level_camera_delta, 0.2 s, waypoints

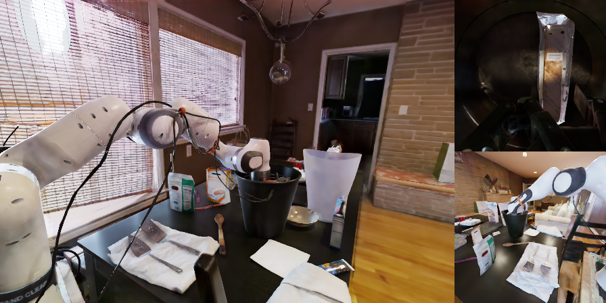R 152 487 896, 6 100 -2, -67 3 -74, 45. Camera 556, 0 21 98, 100 -1 0

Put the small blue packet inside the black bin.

R500498501499500500499
